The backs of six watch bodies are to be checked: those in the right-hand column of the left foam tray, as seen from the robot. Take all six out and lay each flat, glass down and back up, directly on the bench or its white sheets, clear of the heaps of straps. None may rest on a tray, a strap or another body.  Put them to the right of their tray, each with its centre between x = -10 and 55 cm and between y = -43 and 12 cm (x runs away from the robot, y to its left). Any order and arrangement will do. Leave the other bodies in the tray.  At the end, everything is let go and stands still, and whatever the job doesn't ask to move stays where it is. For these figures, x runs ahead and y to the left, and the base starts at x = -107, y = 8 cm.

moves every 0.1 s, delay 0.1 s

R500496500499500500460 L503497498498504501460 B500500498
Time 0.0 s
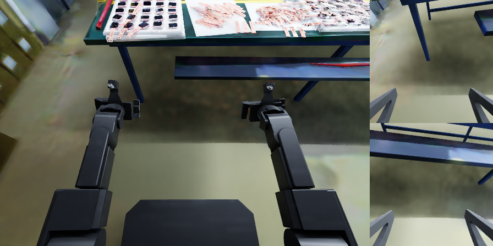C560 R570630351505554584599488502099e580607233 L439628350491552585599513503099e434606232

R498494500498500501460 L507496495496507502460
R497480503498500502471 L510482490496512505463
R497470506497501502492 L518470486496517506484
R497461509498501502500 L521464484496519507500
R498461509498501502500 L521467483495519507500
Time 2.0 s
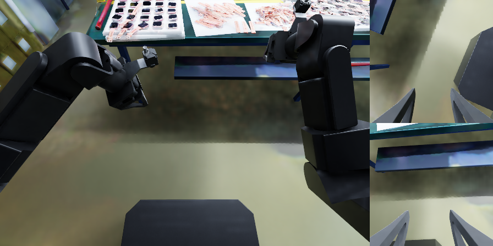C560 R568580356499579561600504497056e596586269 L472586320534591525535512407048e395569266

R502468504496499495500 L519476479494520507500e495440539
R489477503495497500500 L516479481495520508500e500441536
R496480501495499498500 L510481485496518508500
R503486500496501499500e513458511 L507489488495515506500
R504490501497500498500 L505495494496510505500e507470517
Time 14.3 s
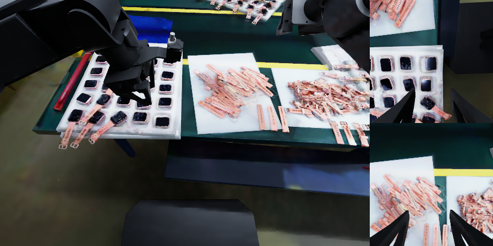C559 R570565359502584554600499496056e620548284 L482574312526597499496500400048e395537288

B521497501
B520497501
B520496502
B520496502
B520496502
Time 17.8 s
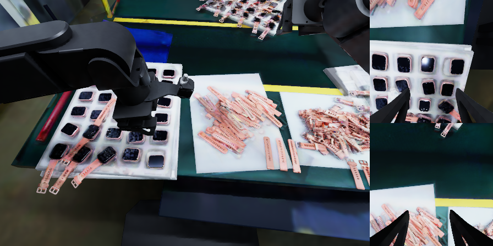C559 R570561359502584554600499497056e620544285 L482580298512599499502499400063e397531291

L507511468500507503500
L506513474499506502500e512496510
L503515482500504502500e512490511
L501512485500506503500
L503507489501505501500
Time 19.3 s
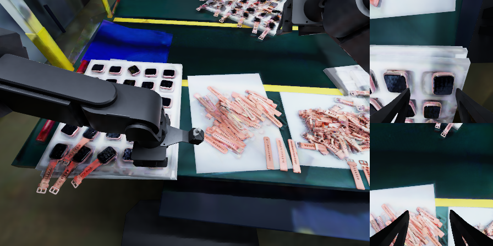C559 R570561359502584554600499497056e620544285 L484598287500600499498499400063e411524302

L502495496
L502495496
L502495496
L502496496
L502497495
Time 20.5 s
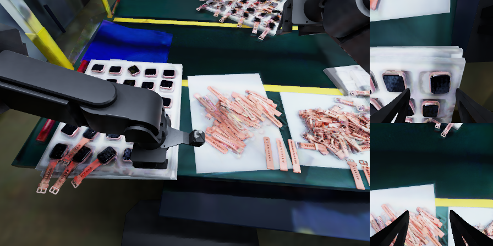C559 R570561359502584554600499497056e620544285 L485596286500600500496500400063e412523303

L495513497500499500500
L496511497e502499501
L497510497e504498502
L495508501
L500506503
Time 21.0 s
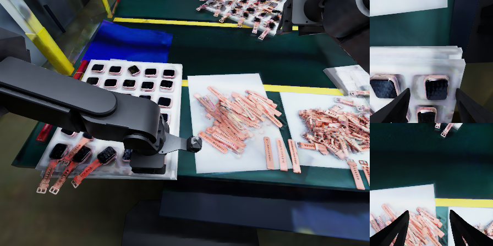C559 R570561359502584554600499497056e620544285 L483600285501600499496499400063e412523303

L499507503
L499508504
L499509504
L499509504
L499510503
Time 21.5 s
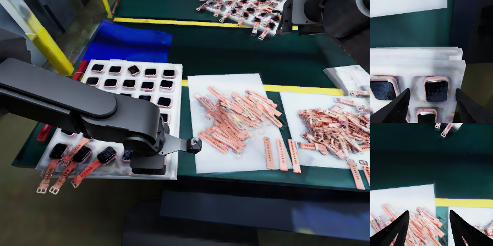C559 R570561359502584554600499497056e620544285 L484601285501600500495500400063e413523303

L499509504
L499508505
L499507506500497501500
L499507506500497501500
L499507506
L499507506
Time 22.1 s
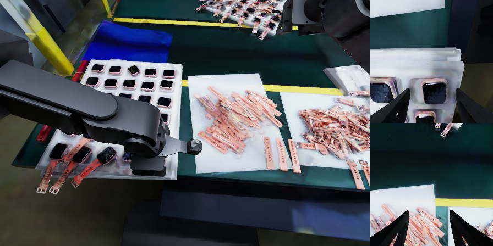C559 R570561359502584554600499497056e620544285 L484602284501600499495499400063e413524303

L499506507
L499504507
L499503507
L499503507
L499502507
L499500506
L499501507
L499501507
L499501507501498501475
L499501507501498501475
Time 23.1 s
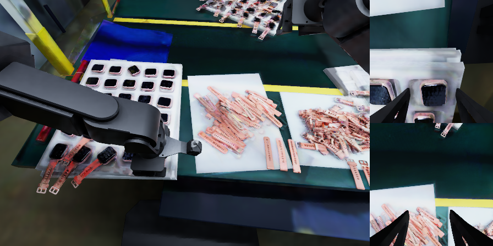C559 R570561359502584554600499497056e620544285 L484602284501600498496498400057e413524303

L499501507501498501486
L499501506
L500500503
L500499500
L501502500
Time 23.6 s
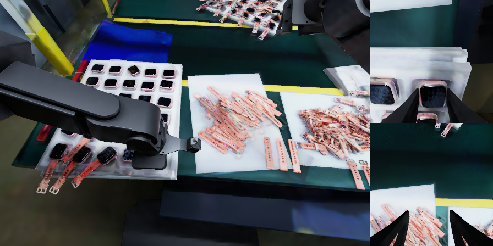C559 R570561359502584554600499497056e620544285 L483603285500600499498499400037e413524303

L501505500
L500506499
L500507498
L499506497
L499505497
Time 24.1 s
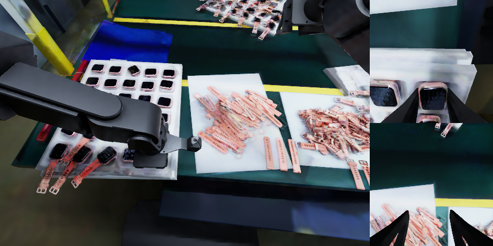C559 R570561359502584554600499497056e620544285 L484604286500600500498500400037e413525303

L499505497
L499505497
L499505497
L499505497
L499505497
L499505497
L499505497499500500489
L499505497499500500489
L499505496499500500490
L499505496499500500491
L499505496499500500491
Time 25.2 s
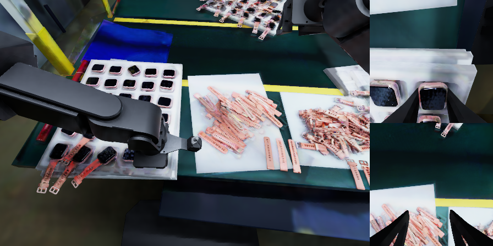C559 R570561359502584554600499497056e620544285 L484604286501600500498500400036e413524303

R497499500500499504507 L498499496
R493499500499499508507 L498493497
R487498501498498512500e500497501 L500479502499500498490
R481498502497497514500e500496502 L503467507500500495490
R488495503499498509500 L505467511502501494490
R485494504499498511500 L503470510501500490490
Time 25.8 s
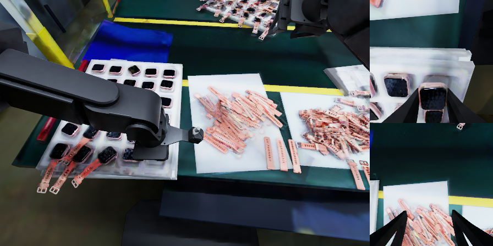C559 R564562359486586550599516500062e621544284 L485597290503600500499500400035e411520303

R480495503498498514500e496501503 L505470512501500484490
R482499502498498512500e498496503 L502473515502498487490
R486498503498498509500 L502475519502497488490
R482494503498497513500 L507477523501498484490
R485495504498498512500 L502480528503495488490
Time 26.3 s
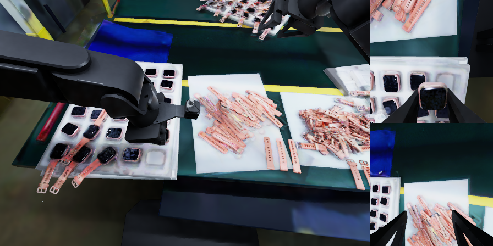C559 R556560359466582545593536504062e619545285 L489586295526596500497501400035e402514297

R483498502497498512500e496504502 L500482532503494489490
R480499501496497514500e496504502 L506480530502497485490
R487497503498499509500 L502482530502496488490
R484495503498498512500 L500483532502495488490
R479497501497497515500 L505481532501496485490
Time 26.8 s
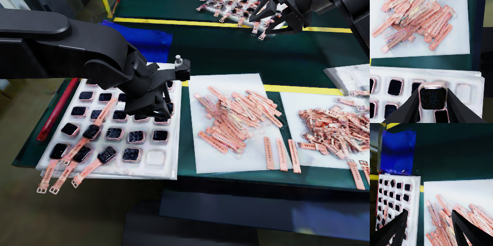C559 R547557360448575540583555507062e617548286 L492578308548588504501504400035e396513292

R484500502497498512500 L502485530501495488490
R483498501497498512500e493509502 L501487531501495488490e493510494
R481494502497498514500e492510502 L504486530501497485490e494513495
R486496502498498510500 L501490528501495487490
R483497501497498512500 L500489531501495488490
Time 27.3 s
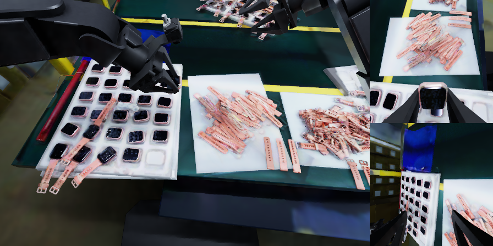C559 R538554360431563534569572508062e613553287 L497569321568573508506505400035e394515290

R481496500497497515500 L504486531501497485490
R484496501497498512500 L503489529500496489490
R484496501497498512500 L502490530500496489490
R483492501497497515500 L510485528501498484490
R485496501497498512500 L507489526501497488490
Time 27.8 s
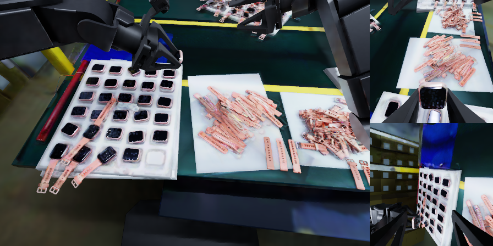C559 R530551360417548528552585508062e607560288 L498562334583555512511505401035e395518290

R485497501496498512500 L505489526501497488490
R483491500497497514500 L508483528501498485490
R486493501497498512500 L507487526500497488490
R485494499497498512500 L507485525500497488490e509516506
R487492500497498512500 L507483521501498487490e509516505
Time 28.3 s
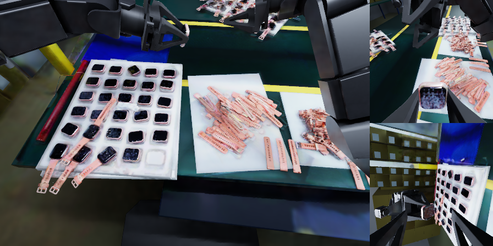C559 R522547359407530522532594507062e599566289 L502554347593534516516504401035e399522294

R487493500497498512500 L507484522501497487490
R491496500498499508500 L504491512500499493490
R494498500498499507500 L503491509500499493490
R495497500497499508500 L503489506500499491490
R493497500497499508500 L504489506500499492490
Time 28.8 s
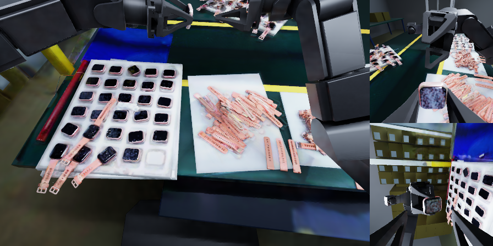C559 R518543359403516518518598505062e594570289 L505547354597517519519503402035e402526296

R493498499498498507500 L503491504500499493490
R495498500498499506500 L503492504500499494490
R497499501498500505500 L503494503500499495490
R497498499498499506500 L503494502500500494490
R496499500498498507500 L502493500500500493490
